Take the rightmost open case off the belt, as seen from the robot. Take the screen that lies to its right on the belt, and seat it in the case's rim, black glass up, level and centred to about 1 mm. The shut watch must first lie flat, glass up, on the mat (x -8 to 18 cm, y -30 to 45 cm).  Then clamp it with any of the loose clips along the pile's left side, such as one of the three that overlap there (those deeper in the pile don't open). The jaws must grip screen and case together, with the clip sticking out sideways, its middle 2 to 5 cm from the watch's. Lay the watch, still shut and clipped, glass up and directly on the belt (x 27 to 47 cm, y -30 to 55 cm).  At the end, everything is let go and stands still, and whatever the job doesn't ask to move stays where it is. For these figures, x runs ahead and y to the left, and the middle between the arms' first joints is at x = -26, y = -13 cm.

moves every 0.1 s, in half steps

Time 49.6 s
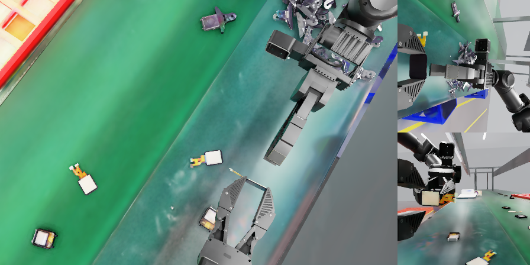C579 R535642264450515415509599512036e637591339 L527644252542535583590491458040e505585124

R518502550531494482500 L493506488476476495500
R518502550533492481500 L491506489474476495500
R518502550533494481500 L490506487474476495500
R515500549533494481500 L488504488475476496500
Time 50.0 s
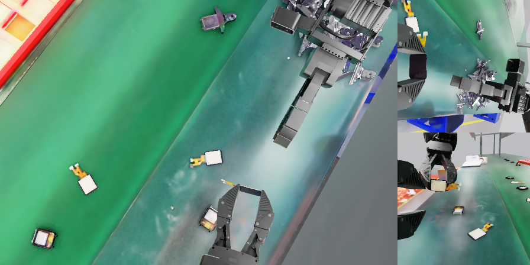C579 R539644272457539418522592532035e638583341 L525647250530548582595481476040e507580119

R517502548532494479500 L490504487475476496500
R515500549531494482500 L488502488475476496500
R516504551531494482500 L488504488476478495500
R518504550530494480500 L487504489476478495500
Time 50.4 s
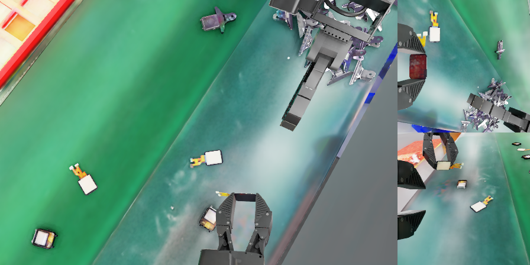C579 R544646283471565430535575556035e636579343 L522650246517565574596473501040e508576118

R519504547530492480500 L486506488475476496500
R518504545532492479500 L487504489476476498500
R516502546532494479500 L488504491476476498500
R515502545531494482500 L488504491475476496500
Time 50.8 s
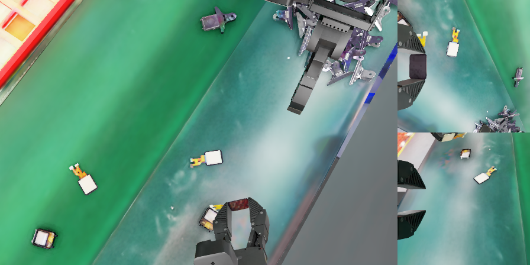C579 R549647293487583446542554573035e631578344 L520652242507579561592472526040e505577121

R515504545531494482500e473506502 L488504491475478496500
R518504545530494480500e470508501 L484506493475478496500
R517504541529494478500 L482506492475476496500
R517504544529494478500 L483506491476476495500
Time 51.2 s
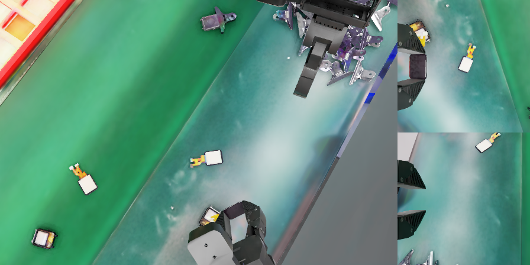C579 R554648302504594467544528585035e625579344 L518654239501589545585475547040e501581127

R517504544530492480500 L485506490476476495500e487530529
R518504545532494479500 L484508489475474496500e487532533
R518504543532494479500e463476504 L488510491475474494500
R520504542530494480500e457450507 L487510489475476494500
